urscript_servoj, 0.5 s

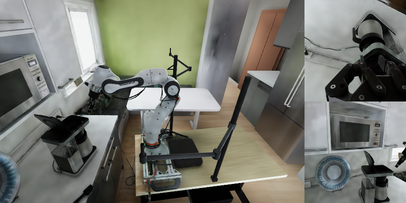R joints 5 -40 -10 -136 -1 124 -20, 454 -40 394, 44 5 -90, -24 97 -7, 40. Camera 79 891 976, -8 -86 -50, -100 9 0
servoj([0.0820, -0.6939, -0.1729, -2.3799, -0.0195, 2.1667, -0.3502])
rq_move(139)

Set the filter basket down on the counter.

servoj([0.1602, -0.5646, -0.1067, -2.3246, 0.0613, 2.3147, -0.2767])
rq_move(178)
